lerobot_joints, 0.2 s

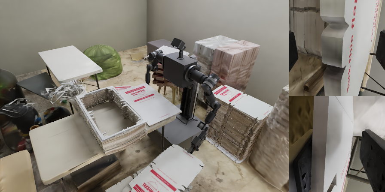R joints 88 -55 17 48 -67 -66 -106, 294 -609 -226, 81 -44 -39, 33 -21 92, 32. L joints -53 -89 97 -63 -25 -44 -75, 243 500 -272, 90 18 -40, 39 8 92, 65. Camera 1260 1238 1198, -46 -68 -56, -83 56 0
{"right_j1.pos": 87.6, "right_j2.pos": -55.4, "right_j3.pos": 16.6, "right_j4.pos": 48.5, "right_j5.pos": -67.1, "right_j6.pos": -65.7, "right_j7.pos": -106.2, "right_grip.pos": 38, "left_j1.pos": -52.8, "left_j2.pos": -89.5, "left_j3.pos": 96.7, "left_j4.pos": -62.7, "left_j5.pos": -24.8, "left_j6.pos": -43.9, "left_j7.pos": -74.8, "left_grip.pos": 75}

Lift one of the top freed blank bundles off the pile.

{"right_j1.pos": 88.4, "right_j2.pos": -54.9, "right_j3.pos": 16.5, "right_j4.pos": 48.6, "right_j5.pos": -65.5, "right_j6.pos": -60.8, "right_j7.pos": -107.6, "right_grip.pos": 41, "left_j1.pos": -54.2, "left_j2.pos": -89.3, "left_j3.pos": 96.6, "left_j4.pos": -61.8, "left_j5.pos": -25.0, "left_j6.pos": -43.2, "left_j7.pos": -74.9, "left_grip.pos": 77}
